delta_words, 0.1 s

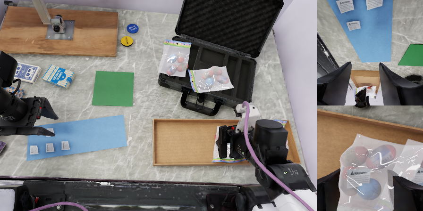R 282 658 179, -14 75 65, 98 0 20, 65. L -248 597 194, 16 99 -4, 2 4 100, 46. Camera 707, 8 91 41, 100 -9 0

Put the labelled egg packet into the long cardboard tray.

R left 1 down 15 near 3 tipnear 1 close 7 L left 17 down 1 near 2 tipaway 1 ccw 1 tipleft 3 open 1
